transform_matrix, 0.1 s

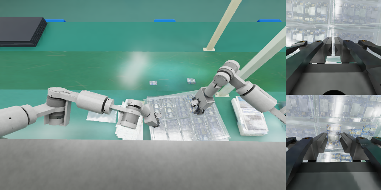R 426 -318 83, 0 -1 -100, 98 19 0, 33. L 339 -78 88, 7 -34 -94, -98 -19 0, 6. Base. Camera 107 2 898, 46 1 -89, 1 -100 -1
right matrix: -0.187 0.982 0.004 0.426 0.982 0.187 -0.012 -0.318 -0.012 0.002 -1.000 0.083; gripper: 0.033
left matrix: 0.177 -0.982 0.066 0.339 -0.921 -0.189 -0.341 -0.078 0.347 0.000 -0.938 0.088; gripper: 0.006
base: 0.000 0.000 0.000

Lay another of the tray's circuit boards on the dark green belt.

right gripper: 0.026
left matrix: 0.172 -0.983 0.064 0.337 -0.921 -0.184 -0.344 -0.080 0.350 0.000 -0.937 0.090; gripper: 0.000
